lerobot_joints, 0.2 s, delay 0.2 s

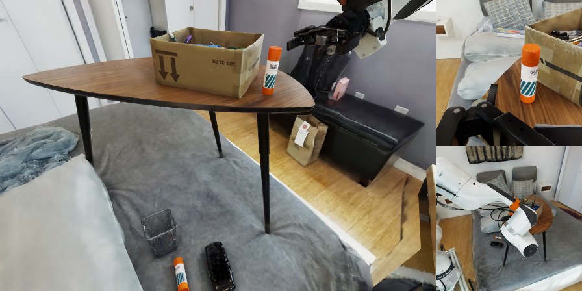R joints -22 5 -15 -132 73 93 43, 502 -59 92, 41 87 -27, 90 -43 -1, 83. Camera 352 477 204, 46 -65 -61, -80 -59 2
{"j1.pos": -21.6, "j2.pos": 4.9, "j3.pos": -14.9, "j4.pos": -132.4, "j5.pos": 72.6, "j6.pos": 92.6, "j7.pos": 43.3, "grip.pos": 99}

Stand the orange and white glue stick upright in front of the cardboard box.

{"j1.pos": -21.4, "j2.pos": 5.4, "j3.pos": -15.2, "j4.pos": -132.1, "j5.pos": 72.6, "j6.pos": 92.6, "j7.pos": 43.1, "grip.pos": 100}
